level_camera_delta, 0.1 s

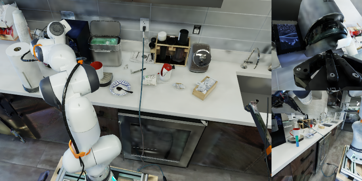R -516 745 1119, -38 60 71, -92 -35 -20, 0. Camera 1112, 0 75 66, 100 0 0

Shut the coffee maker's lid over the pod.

R502511489502498495501
